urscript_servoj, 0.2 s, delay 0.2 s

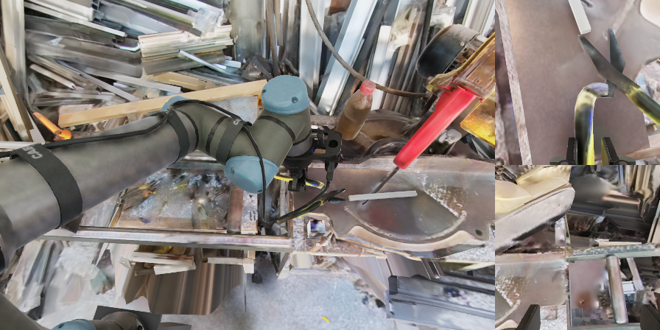R joints -130 -83 -93 -73 109 -37, 373 -687 422, 48 1 -88, 0 -100 -1, 88. L joints -114 -102 -111 -52 77 73, 413 -87 131, -2 -26 -97, -99 14 -2, 25. Camera 91 3 763, 49 8 -87, 11 -99 -2
servoj([-2.2713, -1.4564, -1.6242, -1.2716, 1.8952, -0.6461]) # right
rq_move(0) # right
servoj([-1.9841, -1.7733, -1.9388, -0.9072, 1.3495, 1.2821]) # left
rq_move(183) # left

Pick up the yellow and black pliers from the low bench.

servoj([-1.9969, -1.7814, -1.9575, -0.8556, 1.3622, 1.2367]) # left
rq_move(254) # left
